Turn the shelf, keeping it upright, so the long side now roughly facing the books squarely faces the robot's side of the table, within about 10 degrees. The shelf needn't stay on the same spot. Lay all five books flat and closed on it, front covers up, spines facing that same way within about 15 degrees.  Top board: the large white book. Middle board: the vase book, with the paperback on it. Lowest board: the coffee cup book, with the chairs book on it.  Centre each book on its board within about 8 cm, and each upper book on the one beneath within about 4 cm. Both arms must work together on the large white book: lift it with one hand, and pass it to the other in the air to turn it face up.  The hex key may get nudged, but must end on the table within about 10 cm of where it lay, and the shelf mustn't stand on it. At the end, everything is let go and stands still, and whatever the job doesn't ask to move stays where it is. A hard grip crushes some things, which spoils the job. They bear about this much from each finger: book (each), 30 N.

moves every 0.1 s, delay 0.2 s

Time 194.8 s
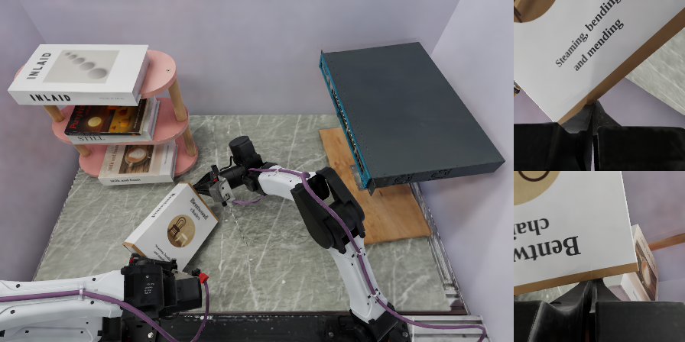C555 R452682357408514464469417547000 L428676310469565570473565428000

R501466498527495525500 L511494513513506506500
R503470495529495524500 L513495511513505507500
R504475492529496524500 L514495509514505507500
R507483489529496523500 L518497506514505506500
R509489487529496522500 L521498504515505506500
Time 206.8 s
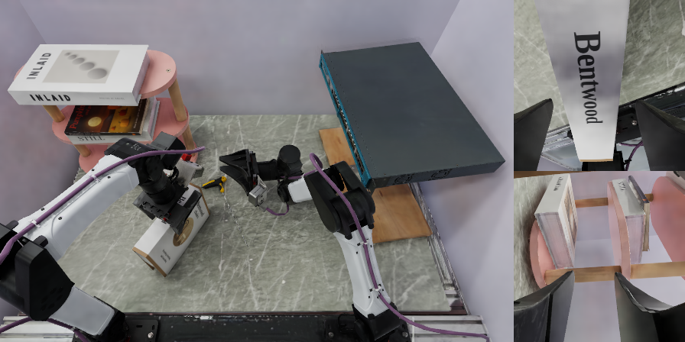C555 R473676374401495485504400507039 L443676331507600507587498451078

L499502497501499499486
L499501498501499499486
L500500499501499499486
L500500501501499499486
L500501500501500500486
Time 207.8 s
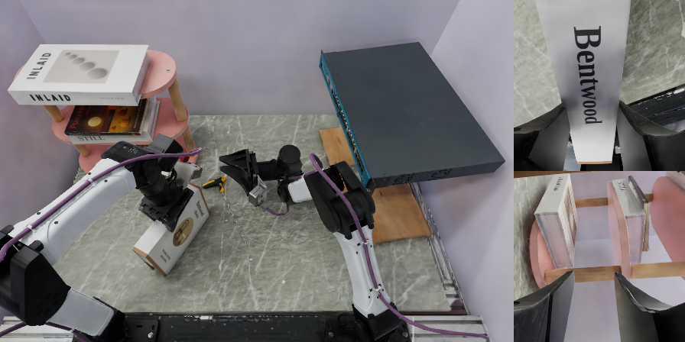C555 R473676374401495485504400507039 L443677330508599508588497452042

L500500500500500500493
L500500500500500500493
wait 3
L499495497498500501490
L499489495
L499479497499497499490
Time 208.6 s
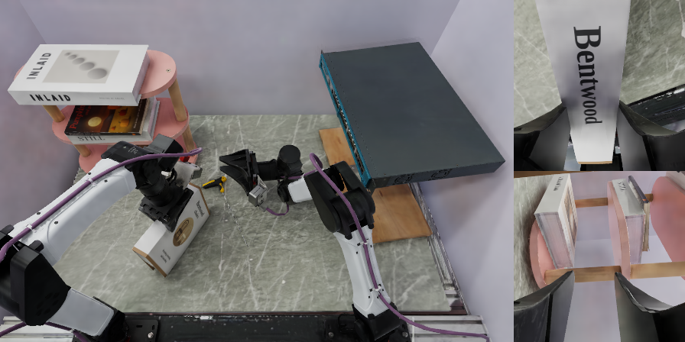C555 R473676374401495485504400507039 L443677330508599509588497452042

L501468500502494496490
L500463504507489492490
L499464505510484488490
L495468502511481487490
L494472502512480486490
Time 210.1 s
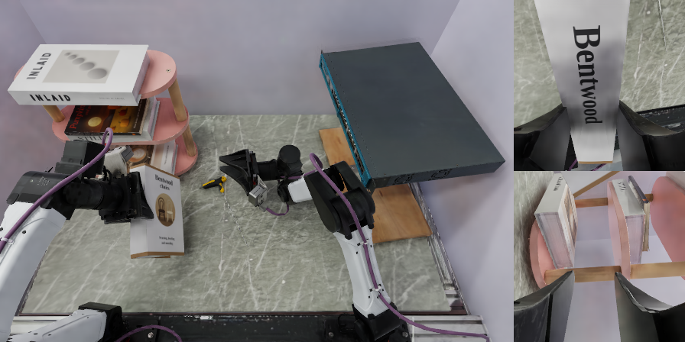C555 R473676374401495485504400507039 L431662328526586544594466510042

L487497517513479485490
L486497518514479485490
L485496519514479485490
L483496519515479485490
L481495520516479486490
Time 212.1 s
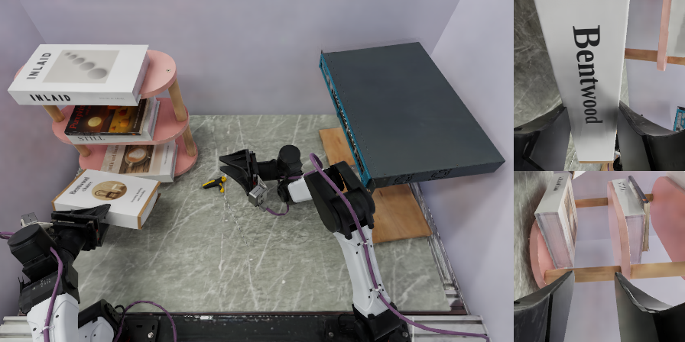C555 R473676374401495485504400507039 L402673336492539592514409539041

L495475512520495492490
L497478510516497495490
L499482507512499498490
L500486506509500500490
L500488505507500502490
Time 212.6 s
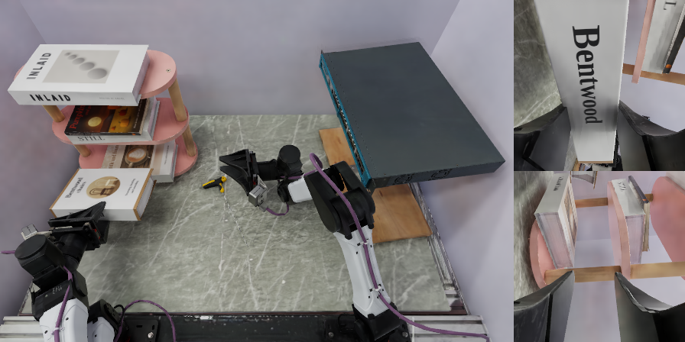C555 R473676374401495485504400507039 L401672338489528595499404528041

L500488504506501503490
L500487504506501504490
L500487505505501504490
L500487505505501504490
L500488505505501504490
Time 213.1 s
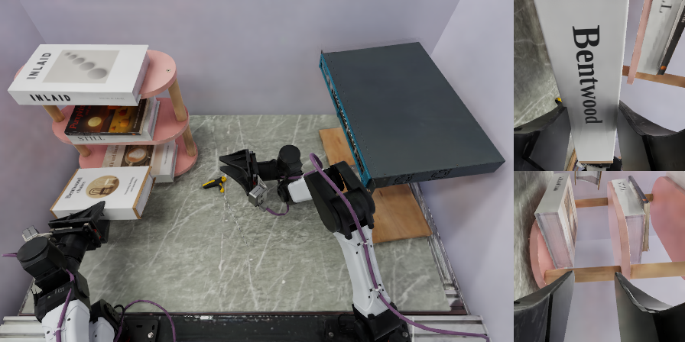C555 R473676374401495485504400507039 L401672338489526596496403525041

L500487504505501504490
L499490503504500503490
L499494502
L499497501
hold
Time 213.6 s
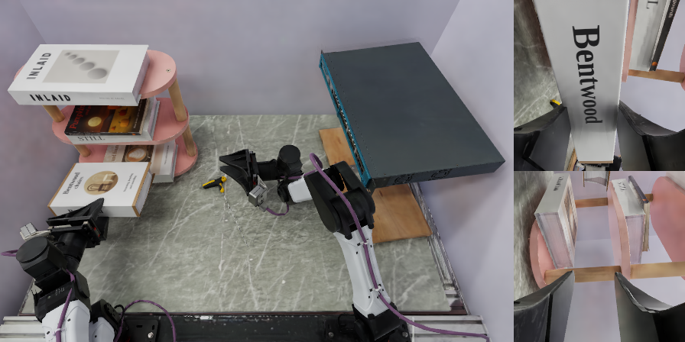C555 R473676374401495485504400507039 L401668339489520597500402521041

hold
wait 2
L497497504501498501490
L494493508504497503490
L495493515505497503490
L497492520507497504490
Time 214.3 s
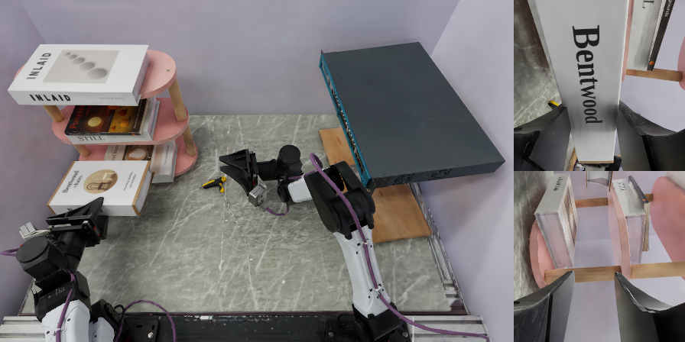C555 R473676374401495485504400507039 L401668340489520597500402520041

L500495522507497503490
L501497521507497503490
L500498519507496502490
L499498518506496502490
L499497518506497502490
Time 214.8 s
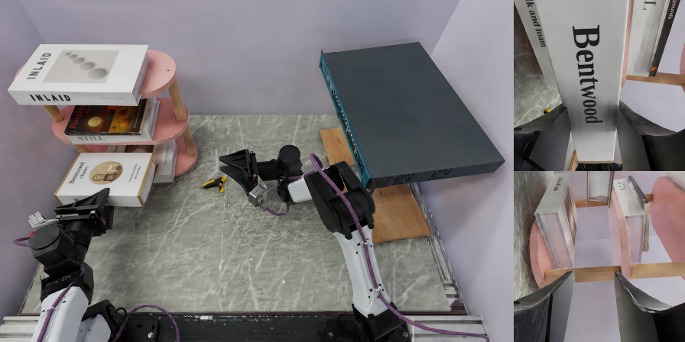C555 R473676374401495485504400507039 L403670348489518598501402518041

L499495518507497502490
L500495519508497502490
L501494521508497502490
L502493522509497502490
L501492523509497502490
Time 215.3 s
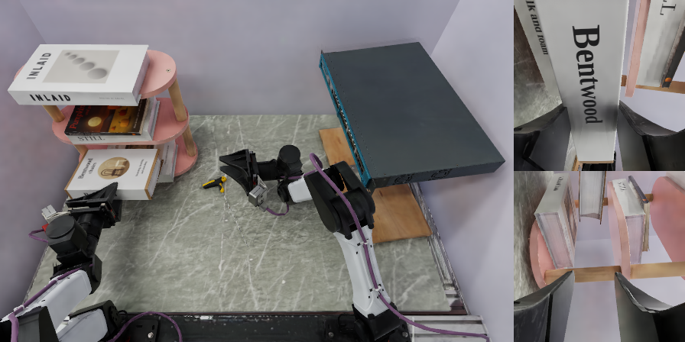C555 R473676374401495485504400507039 L404675355488518598500402518041

L500489525510497502490
L500487528510497502490
L500483531511497502490
L501485531511498502490
L501488528510498501490
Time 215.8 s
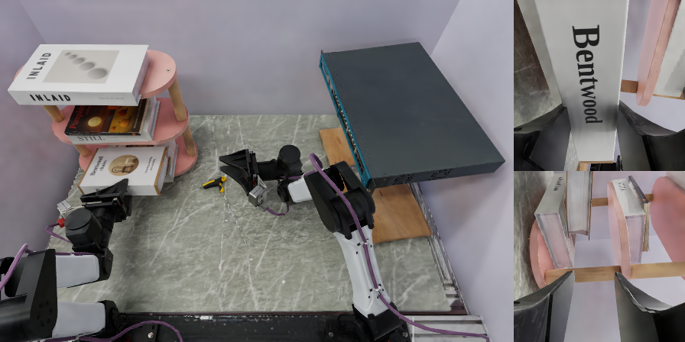C555 R473676374401495485504400507039 L407681362488518598500402518041

L500491525509498501490
L500490518507498501490
L499493514506499501490
L498495511504499501490
L498497510504499501490
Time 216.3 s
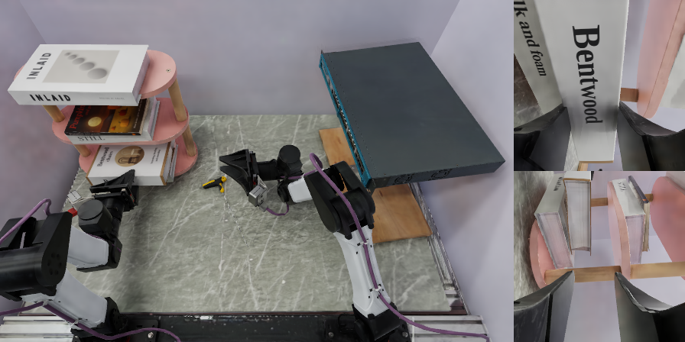C555 R473676374401495485504400507039 L408682370487513598501401514041

L499499510
L499498507
L499500506501500500490
L499502505499500500490
L499505506
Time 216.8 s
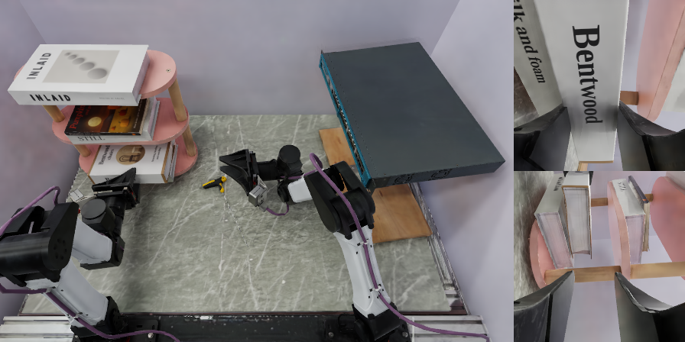C555 R473676374401495485504400507039 L408683373487511598501401511041

L499505505
L499504504
L500504503
L500504503
L499504503
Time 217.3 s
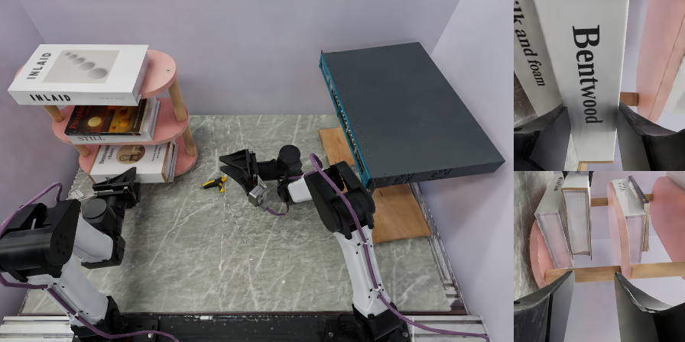C555 R473676374401495485504400507039 L408683373487510599500401510041

L500504502
L500504502
L500504501
L500503501
L500503500
L500503500
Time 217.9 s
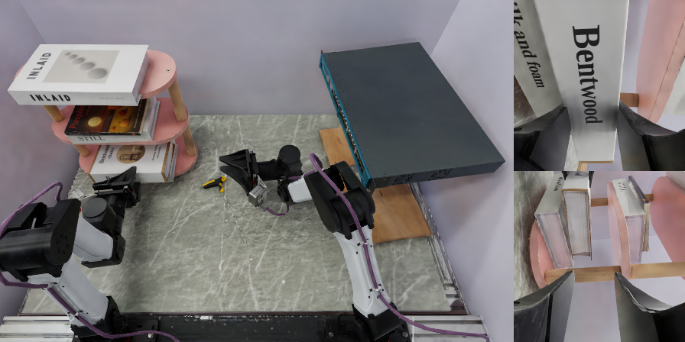C555 R473676374401495485504400507039 L408683374487510599500401510041

L500504499
L500503499
L500503499
L500504499498500500514
L500504499
L500507499498500500515
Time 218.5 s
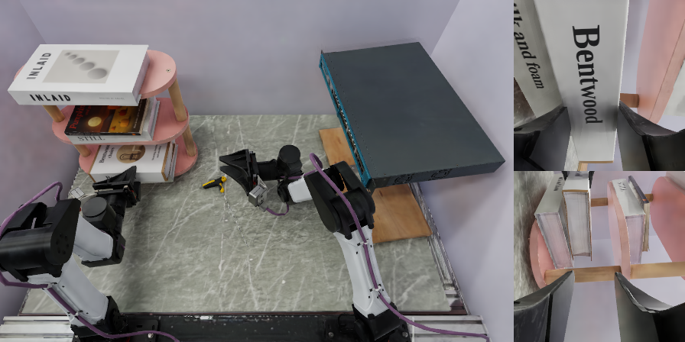C555 R473676374401495485504400507039 L408684374487511599500401511043

L500504500500500501505
L500502501500500501520
L500503502499500501517
L500498503501500501519
L500494503502500501507
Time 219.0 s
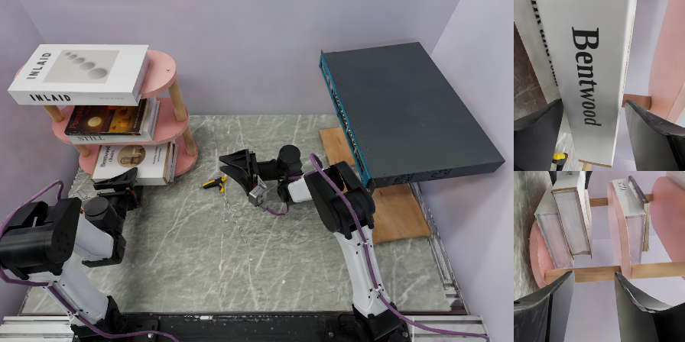C555 R473676374401495485504400507039 L408688374487517598500401517068

L500491504503500501510
L499491503504500501506
L499490503504500502500
L499489503505500502500
L499489503505500502500
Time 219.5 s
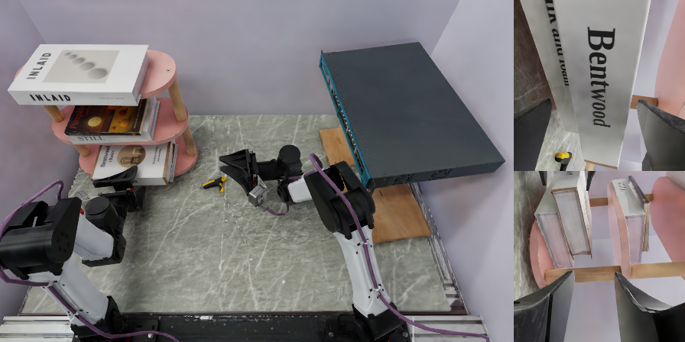C555 R473676374401495485504400507039 L408690374487520597499402520086

L499489503505500502500
L500489500505500502500
L500490497504500501500
L501494488
L501499481
L501500480
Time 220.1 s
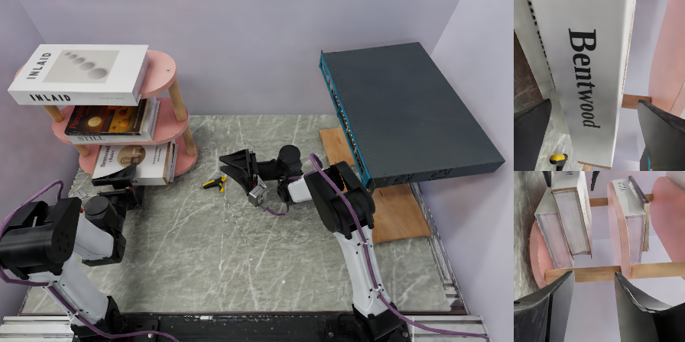C555 R473676374401495485504400507039 L408687374487516598500401516086

L501500479499500500500
L500498482499500500500
L500498482498500500500
L500503482497500500500
L500509482495500500500
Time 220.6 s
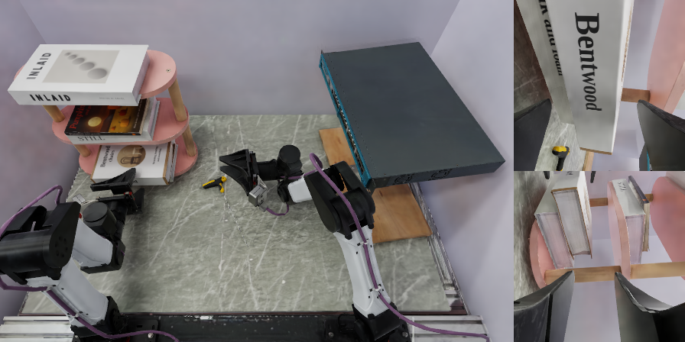C555 R473676374401495485504400507039 L409686369487515598500401515086

L500510482494500500500
L500507481495500500500
L499505484496500500500
L499507487496500500500
L498512490495500499500
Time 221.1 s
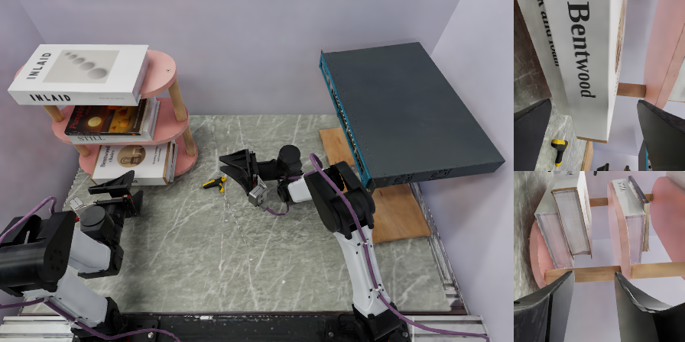C555 R473676374401495485504400507039 L409684366487514598501401515086

L498514490494500499500
L498513490495500499500
L499512490495500499500
L499510492496500500500
L500505495
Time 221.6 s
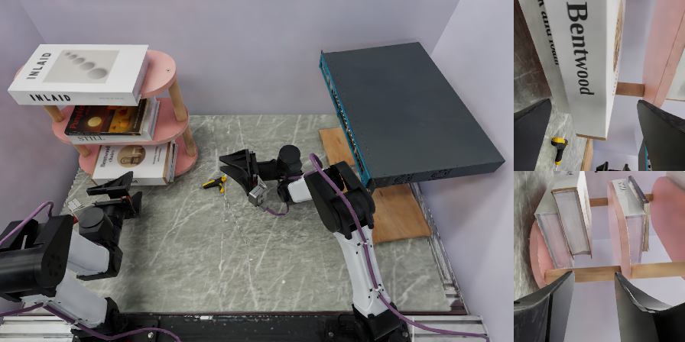C555 R473676374401495485504400507039 L409686365486517598500401517086

hold
hold
hold
hold
hold
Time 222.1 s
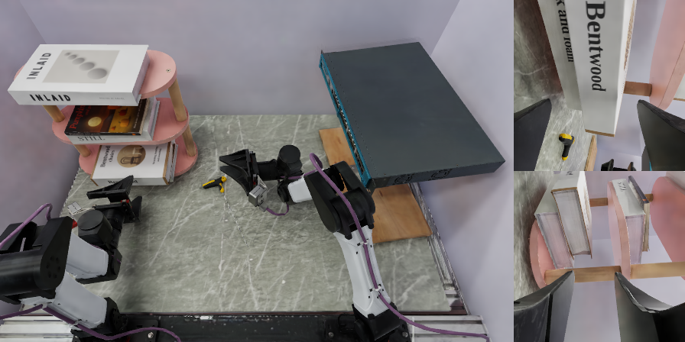C555 R473676374401495485504400507039 L409687363486519597501402519086

L500499500500500500494
L500500500500501500494
L498500500500501500486
L496500500500501500486
L494500501500501500486
L494501501500501500486
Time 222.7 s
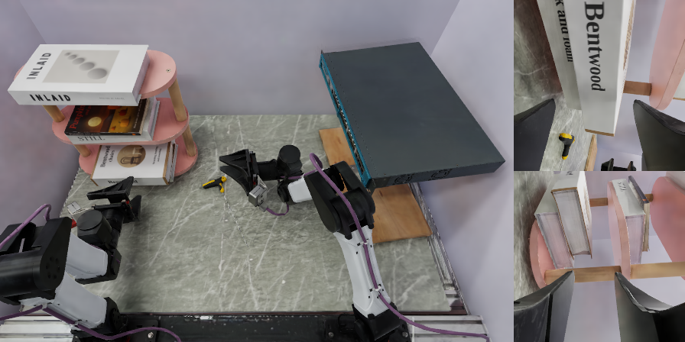C555 R473676374401495485504400507039 L408687363487519597501402519071

L493501501500501500486
L493501502500501500486
L493501503500501500486
L493502505500500499486
L494503511499500499486
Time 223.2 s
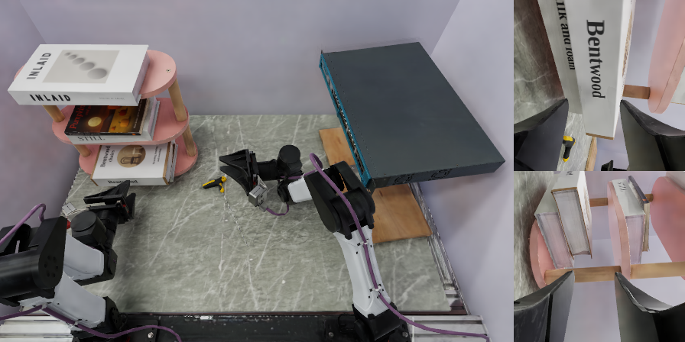C555 R473676374401495485504400507039 L405687363486519597501402519048

L494503517499500499486
L494501526500500500486
L495500531500500500486
L496501532500500500486
L497501531500500500490
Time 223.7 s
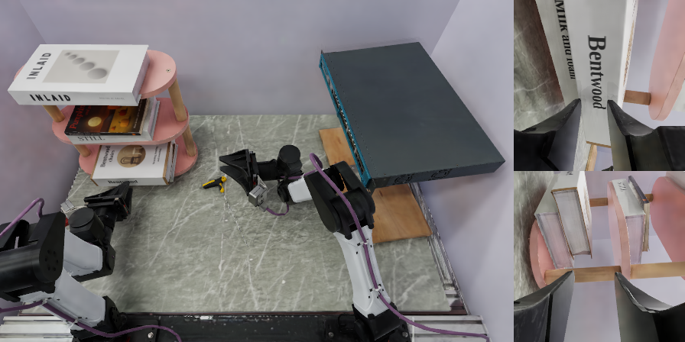C555 R473676374401495485504400507039 L403688367486519597500402520023

L499501526500500500495
L501501522
L502501515
L502501511
L502500505501500500500
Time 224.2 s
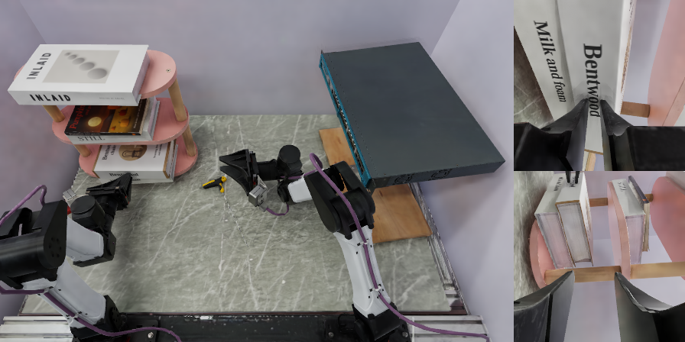C555 R473676374401495485504400507039 L402687374487519597501402519013

L503499500
L504499490501501500500
L506498479501502499500
L508493472502504499500
L508483472505507499500
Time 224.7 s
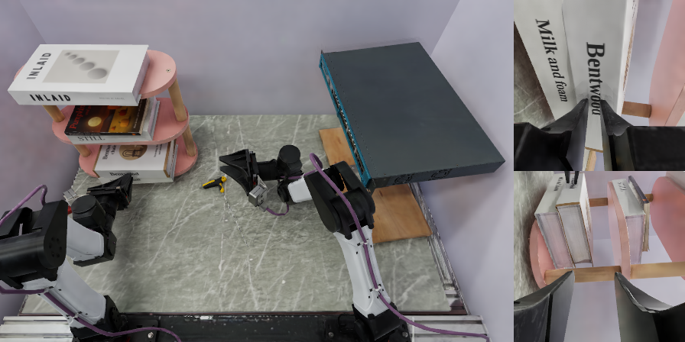C555 R473676374401495485504400507039 L403690371488522597500402522013

L506476476508509499518
L507476477508510499518
L508479479507510500535
L509479480507510500522
L506484484506507501524
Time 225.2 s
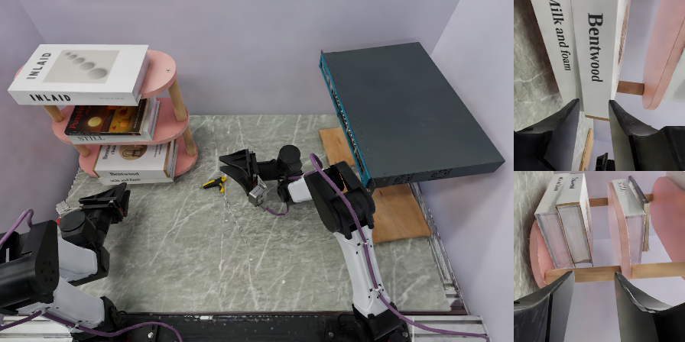C555 R473676374401495485504400507039 L403683360494517598499401517036

L503491488504505500509
L503497494501503500506
L503498498
L503497500
L502499500
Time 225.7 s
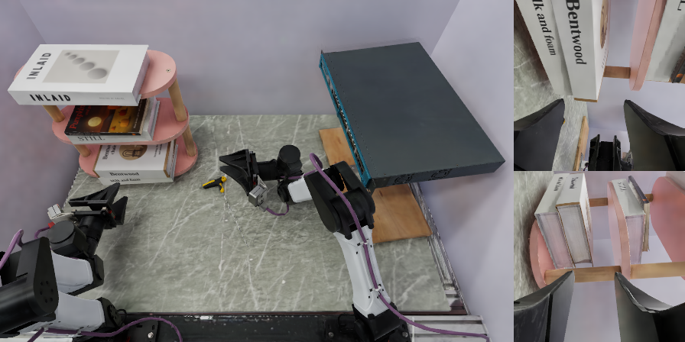C555 R473676374401495485504400507039 L404679356499511599500401511060

L502501500
L502501500
hold
hold
hold
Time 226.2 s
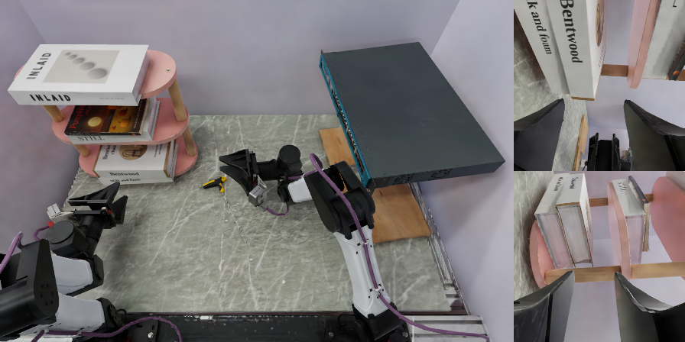C555 R473676374401495485504400507039 L404679356499511599501401511060

hold
hold
hold
hold
hold
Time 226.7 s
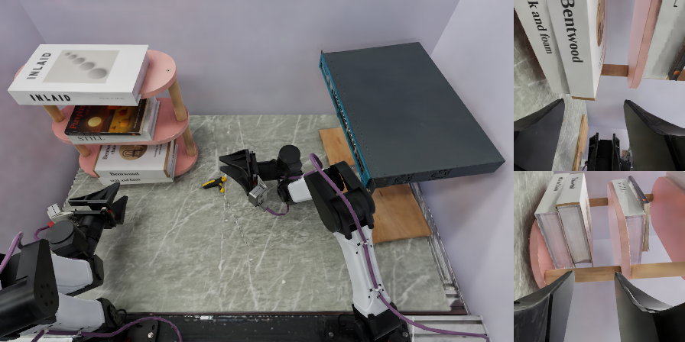C555 R473676374401495485504400507039 L404679356499511599501401511060

hold
hold
hold
hold
hold
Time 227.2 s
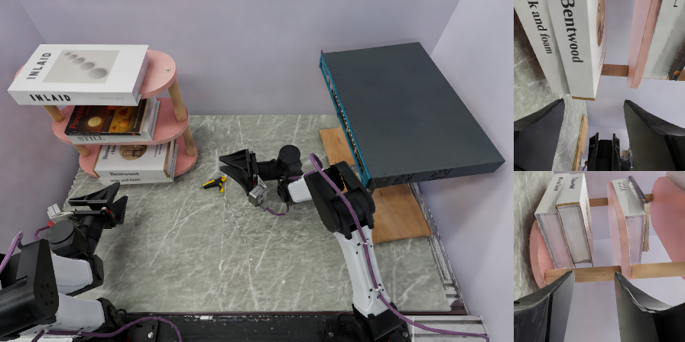C555 R473676374401495485504400507039 L404679356499511599501401511060

done
